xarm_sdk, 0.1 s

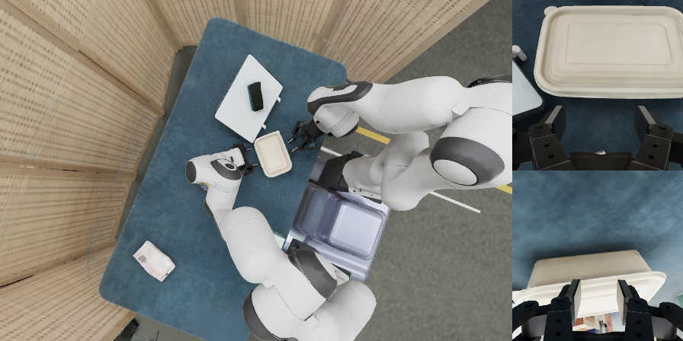R 320 -234 81, 35 60 -72, -74 65 18, 32. L 462 -111 73, -43 -44 -79, -71 70 0, 60. Camera 401 -17 1098, 2 -5 -100, -91 -41 0
right.set_servo_cartesian([320.2, -234.1, 81.4, 165.7, 42.3, -140.9])
right.set_gripper_position(320)
left.set_servo_cartesian([462.4, -110.9, 73.0, -179.9, -38.2, -134.4])
left.set_gripper_position(602)

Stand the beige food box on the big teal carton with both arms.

right.set_servo_cartesian([319.5, -234.9, 46.7, 164.8, 41.3, -140.4])
left.set_servo_cartesian([460.9, -111.7, 41.3, -179.9, -38.2, -134.3])
left.set_gripper_position(603)
